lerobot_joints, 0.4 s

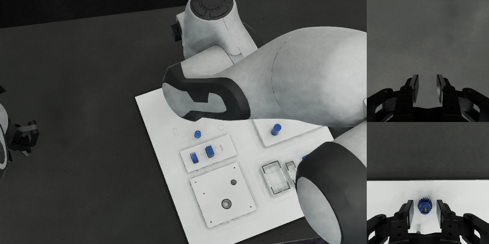R joints 11 29 5 -120 -5 150 -36, 562 -92 41, 2 0 -100, 18 -98 0, 32. L joints 14 -10 -9 -148 -2 139 -48, 430 290 181, 0 0 -100, 18 -98 0, 26. Camera 157 26 1007, 31 -6 -95, -18 -98 0
{"right_j1.pos": 10.6, "right_j2.pos": 29.0, "right_j3.pos": 4.6, "right_j4.pos": -120.3, "right_j5.pos": -4.7, "right_j6.pos": 149.9, "right_j7.pos": -36.1, "right_grip.pos": 37, "left_j1.pos": 14.3, "left_j2.pos": -9.8, "left_j3.pos": -9.1, "left_j4.pos": -148.3, "left_j5.pos": -2.3, "left_j6.pos": 138.5, "left_j7.pos": -48.2, "left_grip.pos": 30}

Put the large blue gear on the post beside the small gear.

{"right_j1.pos": 5.5, "right_j2.pos": 24.0, "right_j3.pos": 4.8, "right_j4.pos": -122.6, "right_j5.pos": -3.6, "right_j6.pos": 146.7, "right_j7.pos": -42.0, "right_grip.pos": 37, "left_j1.pos": 14.3, "left_j2.pos": -9.8, "left_j3.pos": -9.1, "left_j4.pos": -148.3, "left_j5.pos": -2.3, "left_j6.pos": 138.5, "left_j7.pos": -48.2, "left_grip.pos": 31}
